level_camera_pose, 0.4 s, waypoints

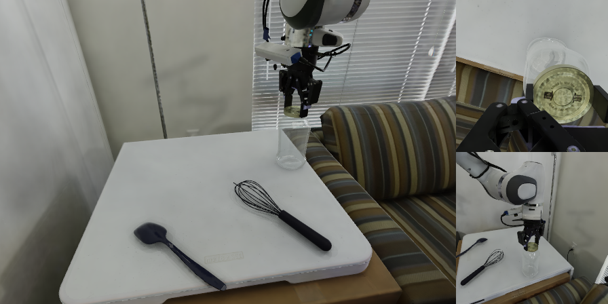R 177 262 674, 0 100 2, -43 -2 90, 65. Camera 433, -1 50 87, 100 3 0
R544566419500600502457498590065

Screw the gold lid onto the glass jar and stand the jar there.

R547564416500600500508500600024
